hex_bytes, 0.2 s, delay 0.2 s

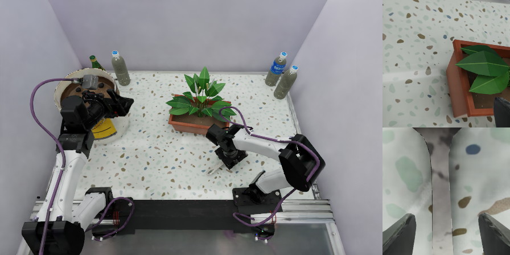R 177 927 374, 26 95 19, 58 1 -82, 45. L -239 659 500, 38 18 91, 86 -42 -28, 85. Camera 951, 2 86 51, 100 -2 0

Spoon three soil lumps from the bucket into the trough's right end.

80080080080080080079C800800800800800800000
